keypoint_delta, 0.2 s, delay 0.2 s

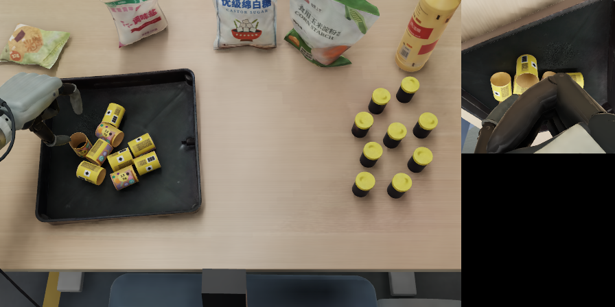R 335 619 360, -71 60 37, -2 -54 84, 105, tips -26 64 141, -33 159 141, -32 75 86, -48 77 74, -62 75 62. L -293 784 392, 45 89 -6, 28 -8 96, 44, tips 3 90 125, 20 129 145, 21 76 82, 37 80 72, 54 79 61. Camera 867, -3 92 39, 100 3 0

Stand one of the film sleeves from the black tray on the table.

L505527498493506478489499488
